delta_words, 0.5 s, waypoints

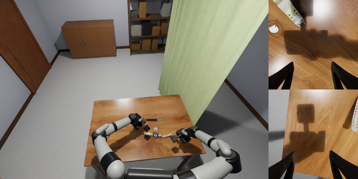R 377 1058 457, 1 100 -1, -37 1 93, 53. L 32 1079 588, 0 100 0, -71 0 -71, 59. Camera 1195, -1 71 70, 100 1 0

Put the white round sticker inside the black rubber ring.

R right 0 close 1 L left 41 near 14 tipaway 0 open 1
